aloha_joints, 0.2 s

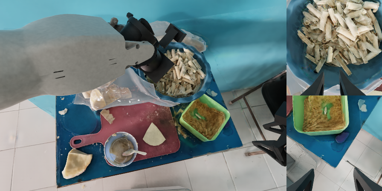R joints -46 -84 92 127 -66 -28 -11, 359 -271 126, 36 33 -87, 68 -74 0, 57. L joints 63 38 -91 -99 84 48 -20, 561 -3 148, 28 -34 -90, -77 -64 0, 22. Camera 287 66 581, 40 -4 -91, -4 -100 3
[1.106, 0.661, -1.595, -1.730, 1.474, 0.839, -0.358, 0.24, -0.803, -1.469, 1.609, 2.208, -1.144, -0.488, -0.186, 0.64]

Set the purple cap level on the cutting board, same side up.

[1.125, 0.733, -1.626, -1.814, 1.556, 0.811, -0.452, 0.24, -0.801, -1.457, 1.619, 2.151, -1.040, -0.424, -0.067, 0.64]
